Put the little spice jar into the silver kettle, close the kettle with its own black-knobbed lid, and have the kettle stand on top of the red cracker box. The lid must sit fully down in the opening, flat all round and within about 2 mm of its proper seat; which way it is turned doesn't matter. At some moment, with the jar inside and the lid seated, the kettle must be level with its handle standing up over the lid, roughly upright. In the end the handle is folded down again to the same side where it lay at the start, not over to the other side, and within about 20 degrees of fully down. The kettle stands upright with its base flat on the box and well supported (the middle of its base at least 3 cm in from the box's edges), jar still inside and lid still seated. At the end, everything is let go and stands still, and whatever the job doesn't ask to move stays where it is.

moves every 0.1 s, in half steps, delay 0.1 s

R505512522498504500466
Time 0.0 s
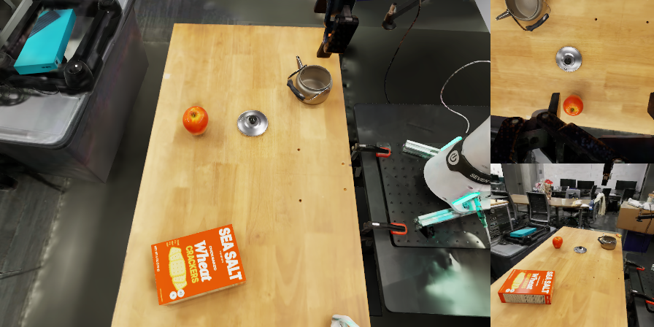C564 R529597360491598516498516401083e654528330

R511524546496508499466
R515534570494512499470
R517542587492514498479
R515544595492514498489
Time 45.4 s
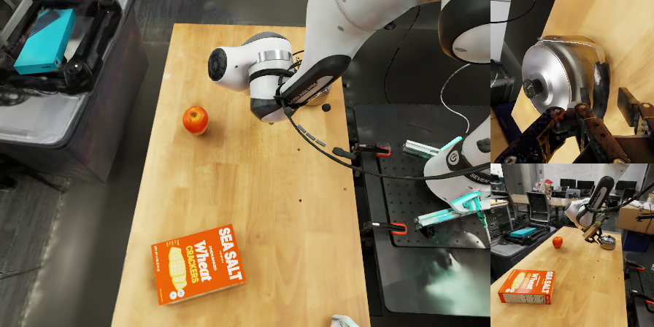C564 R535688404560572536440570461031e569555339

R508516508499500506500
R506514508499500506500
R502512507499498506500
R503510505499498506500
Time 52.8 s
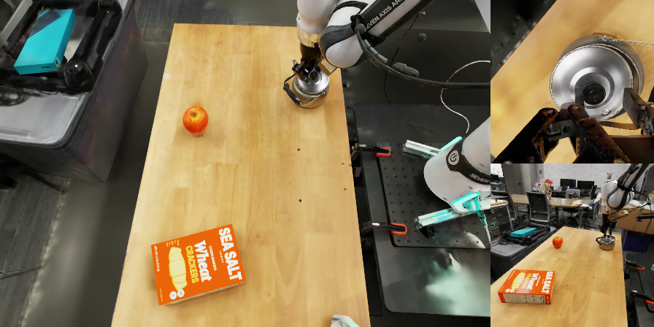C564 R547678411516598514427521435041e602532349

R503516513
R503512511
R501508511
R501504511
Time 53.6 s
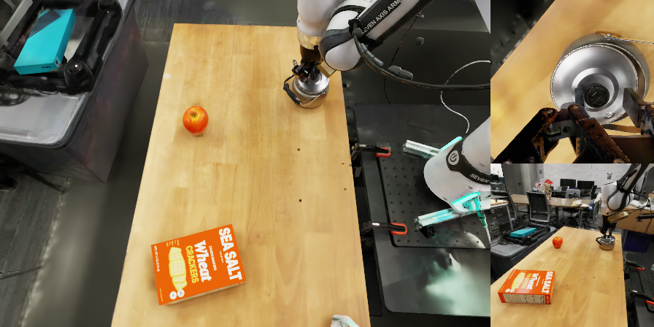C564 R547680413515598515427521435041e600533349

hold
hold
hold
hold
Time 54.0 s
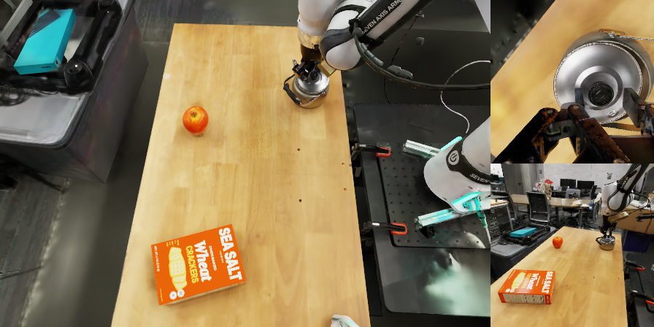C564 R548680413515598515426521436041e600533350

hold
R499500498500498500460
R499500498500498500460
R499500498500498500462
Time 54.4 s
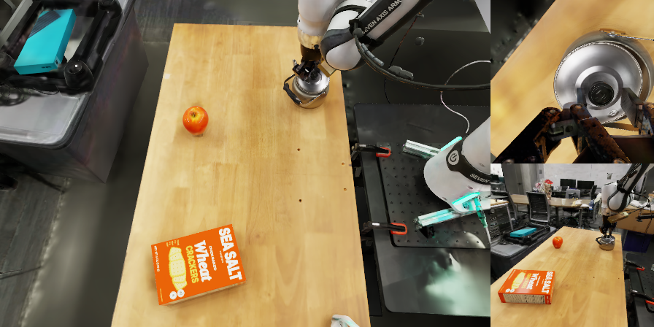C564 R548680414515598516427522436033e600533350

R500500498500500500471
R500500498500500500475
R500500498500500500475
R500500498500500500475
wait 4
R502496500495500505490
R503492503491502510490
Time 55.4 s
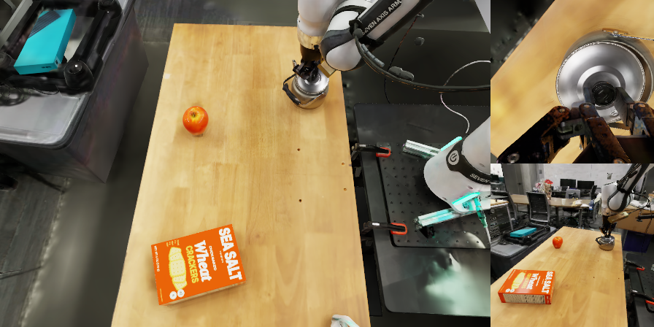C564 R547680413515598516427522435024e600533349

R503488503489502512490
R505486503487500511490
R504486501489498510490
R499490496490496508490
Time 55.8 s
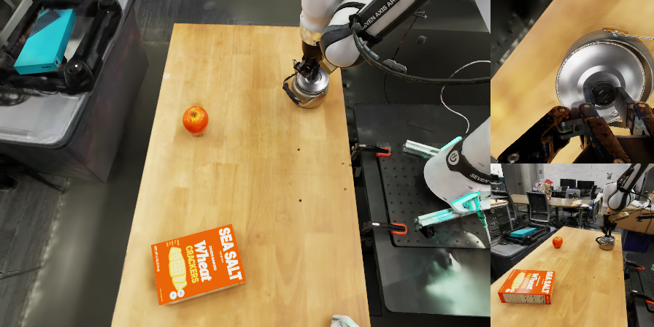C564 R548680415513598513425518436024e600533350

R496492491492496506490
R493496486493496504490
R491496485492498506490
R490496483490498508490
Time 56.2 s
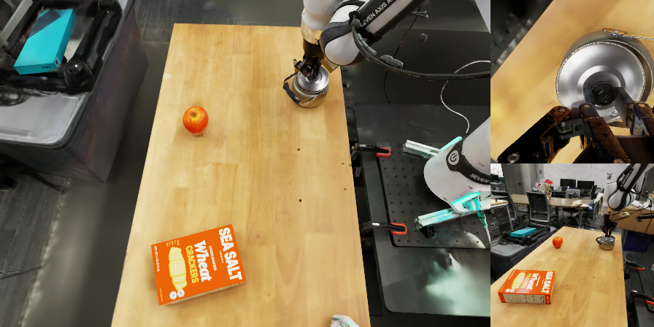C564 R548680414512599512425517436024e601533350

R489496485489498510490
R491498487487498511490
R493498488487496511490
R493498488487496511490
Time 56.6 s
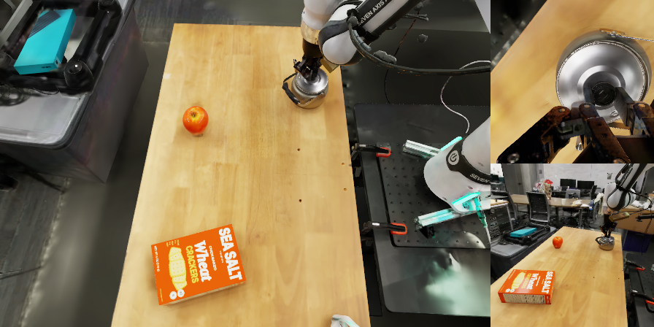C564 R547680413509599509424513436024e601533350

R493500488489496512490
R493500488489496512490
R493502488489496512490
R493504488487496511490
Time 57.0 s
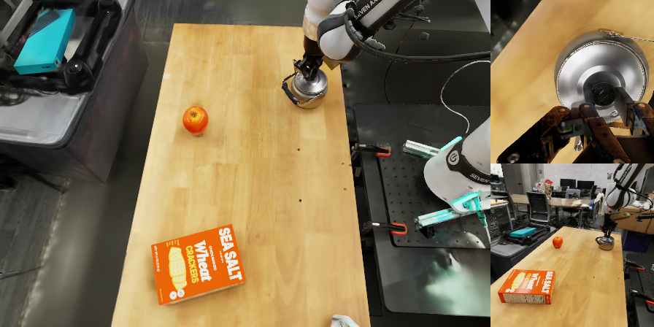C564 R547680413506600506424508435024e602533351

R495504488487496511490
R496504491489496510490
R496502493492496508490
R495502495494496507490
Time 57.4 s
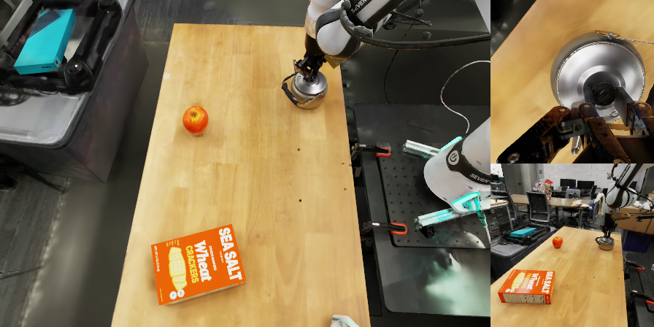C564 R546681412503600502424504435024e602533352

R495502495495498505490
R495500495495498505490
R497500495495498503490
R497500495
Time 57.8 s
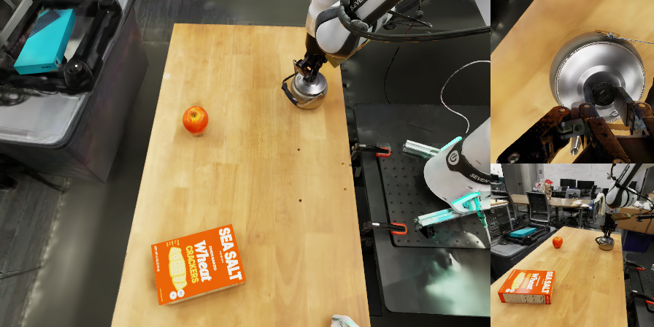C564 R546681412501600501424501435024e602533352

R497500495
R497502495
R497502495
R499502496
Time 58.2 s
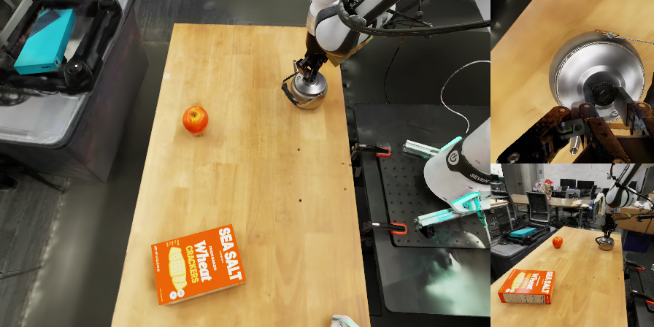C564 R546681412500600500425500434024e603533352

hold
hold
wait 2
R500502498500500500516
R500502498500500500516
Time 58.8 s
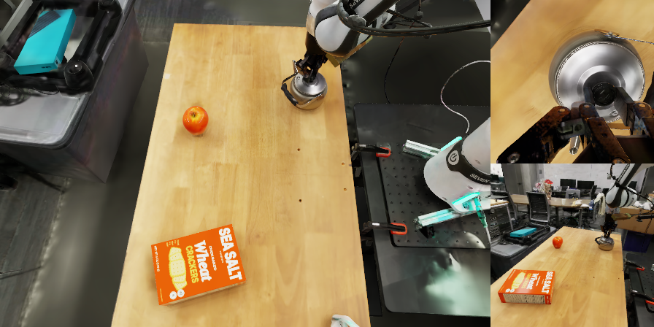C564 R546681412500600500425499434024e602533352

R500502498500500500516
R501500502500500500510
R500496506
R500492508
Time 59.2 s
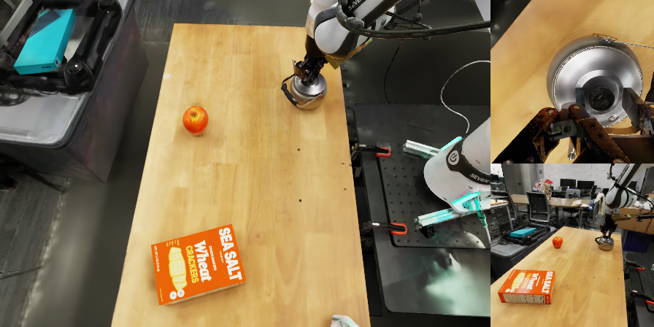C564 R546682411500600499425499434040e602533352

R500492508
R500492508
R500492508
R500494506
R499494504
R498470500
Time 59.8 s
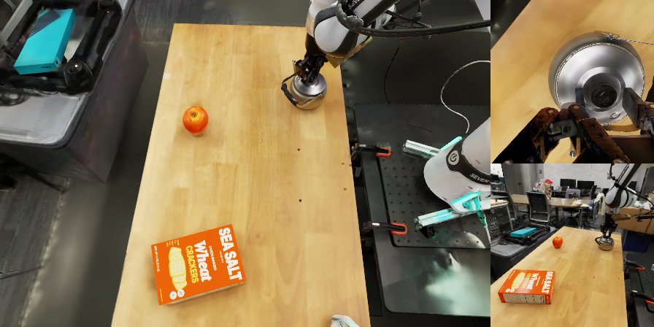C564 R546681412500600499425499434040e602533352

R496448499
R493434494509502490500
R491430487517504482500
R476456473528508472500
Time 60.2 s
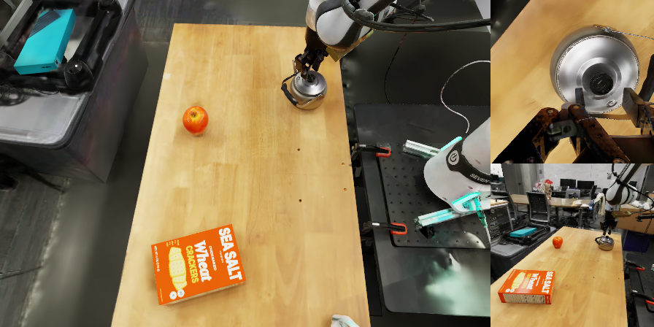C564 R545676413501600501425501434040e605532351

R459484457533510467500
R448510452536512464500
R443526457538514462500
R440536466541514461500
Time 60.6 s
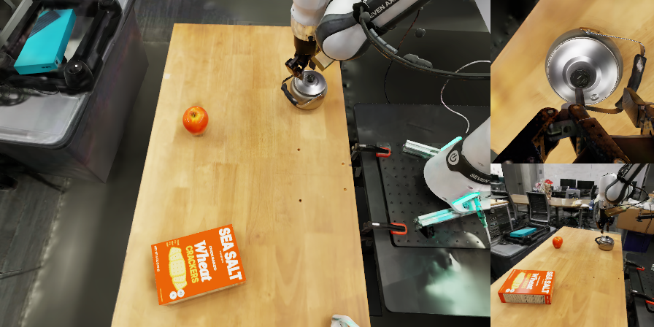C564 R540671406515598514425521437040e605531347

R438540474543514461500
R452536488534510469500
R452534492534508473500
R458530496531508475500
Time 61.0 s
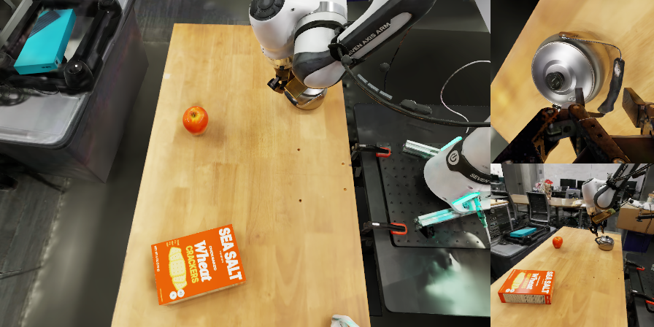C564 R533674400532591527427542445040e593535343

R462524497531508477500
R464522495527506482500
R469524499525504484500
R479526503524504485500
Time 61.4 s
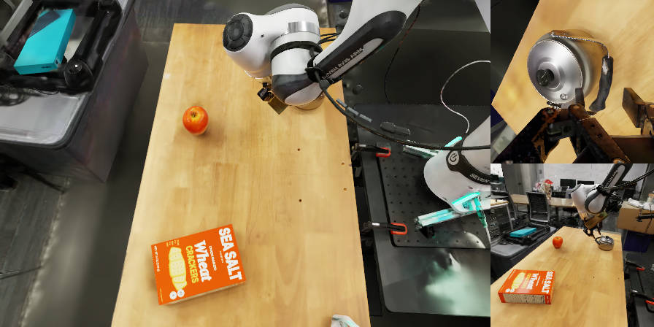C564 R529676398541584534431553452040e584541341

R484526506524504485500
R484528506522504485500
R484528504522504485500
R483528504522502485500
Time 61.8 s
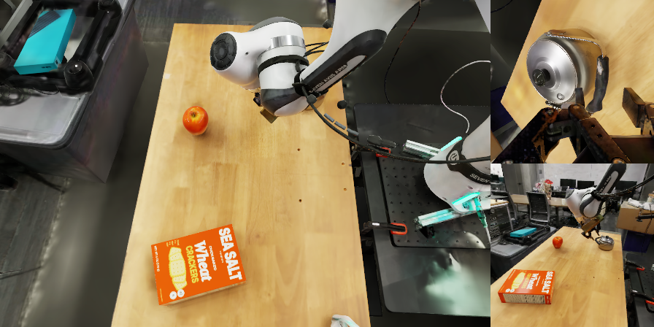C564 R528679397547579538433561457040e579545339

R484522504521502489500
R486518505518500494500
R488512505516500496500
R492506506513500497500
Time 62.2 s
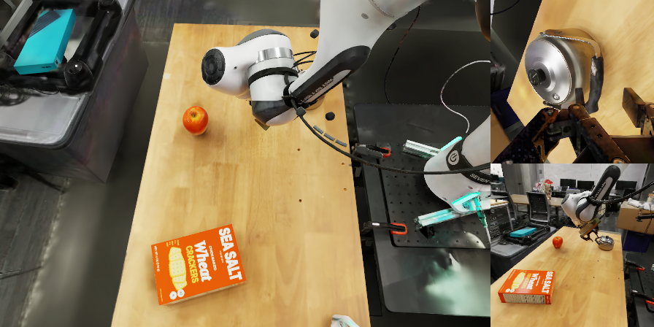C564 R526681397551575541436565460040e574549338

R494504507511500499500
R495504505511500499500
R495506503509500498500
R496506499506500500500
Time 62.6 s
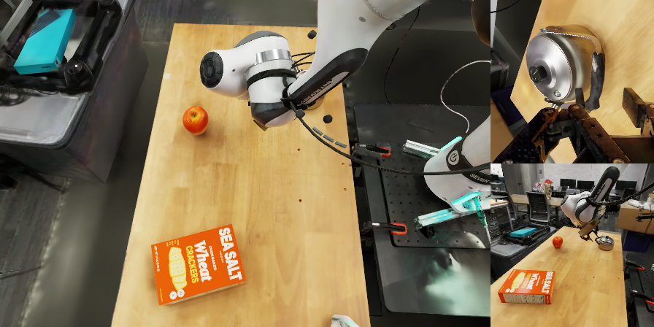C564 R526681398552574543436567462040e574550338

R496506499
hold
hold
hold
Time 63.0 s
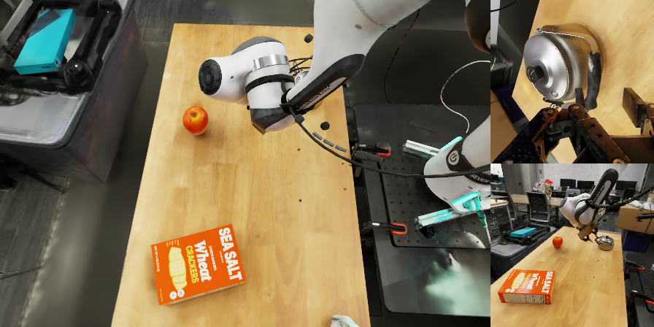C564 R525682398552572545436568464040e572551337

hold
hold
R504498501
R504498501
R504498501
R504498501
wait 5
R503502503495504497491
R506508508489510495491
R510516511484518492494
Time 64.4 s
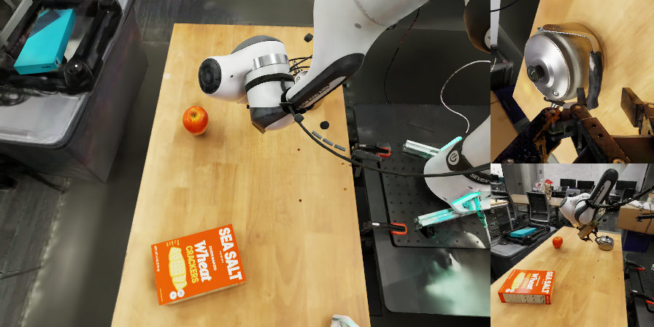C564 R526682398552572545436568464034e572551338

R507524512478522490500
R505536512482518491500
R504544509487510495500
R503546503491506496500
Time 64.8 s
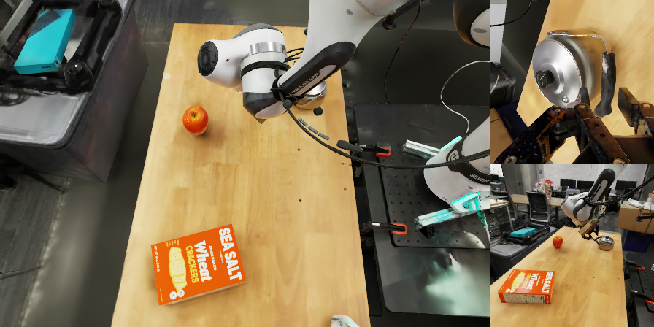C564 R529682402558573536435568466031e572552341

R500540494493502496500
R496536493492502498500
R493534494492502500500
R494534499493502502500
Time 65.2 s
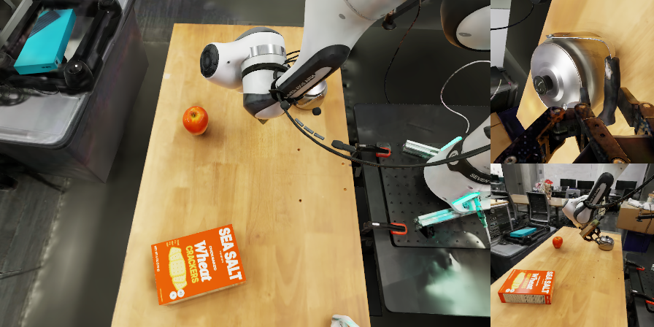C564 R532685403560572535437570466031e570554343

R492532498493502502500
R494534499493500502500
R496536499493500502500
R494534499493500502500
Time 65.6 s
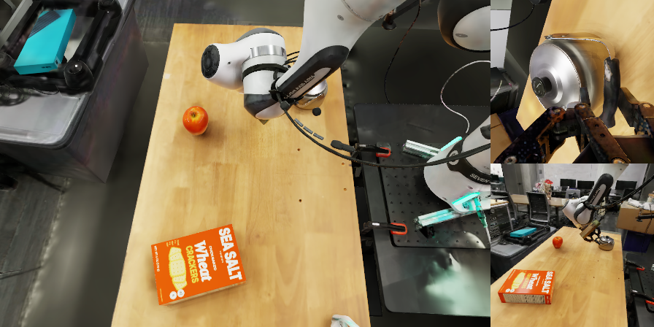C564 R532686403561572534437570466031e570555343

R493530496493500502500
R491528496493500502500
R489524495493500504500
R489524495493500504500
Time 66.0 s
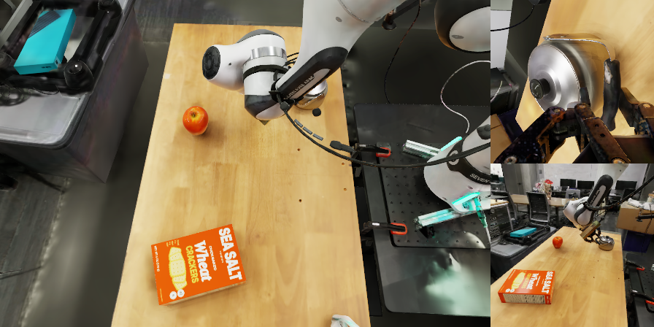C564 R533687403561571534437570466031e569555343

R491522496495500503500
R495516497
R494508499
R494502500
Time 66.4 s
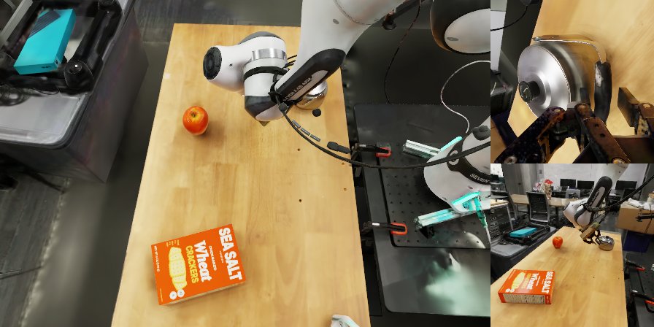C564 R532690403560573533436568465031e568556343

R494498500
R498496501
R500498500
hold
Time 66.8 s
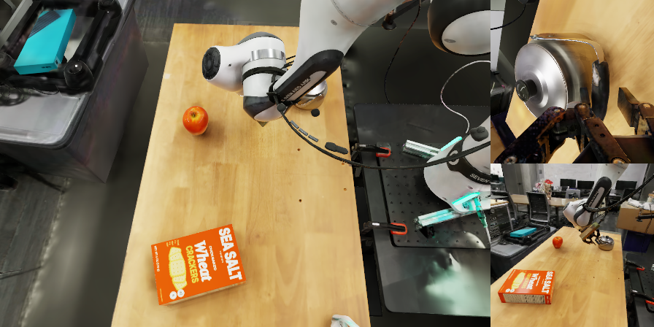C564 R531691403559574533436568464031e568557343

hold
hold
R502498499500500500468
R502498499500500500468
R502498499500500500471
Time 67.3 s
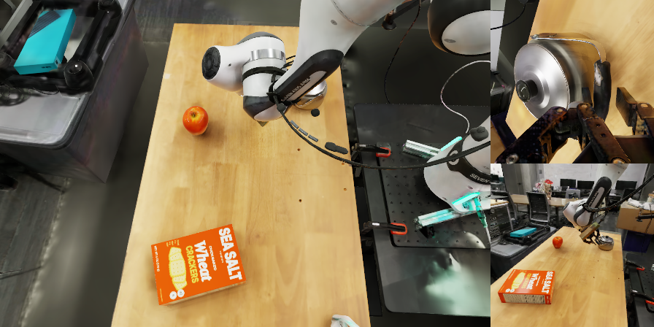C564 R531690403560573533436568464023e568557343

R502504499500500500481
R504504499500500500482
R504504499500500500482
R504504499
R504504499
R504504499
R504504499
R502498499494500507490
R500492498490500516490
R500484498482500531490
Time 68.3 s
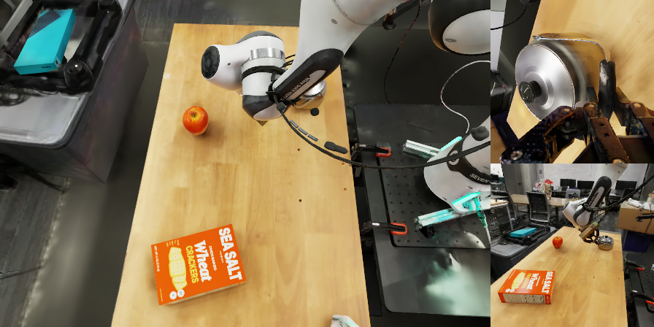C564 R531690403559574532436568464018e569556344

R499474496477500544490
R495466495472500553490
R496460491469500556490
R500454490469500556490
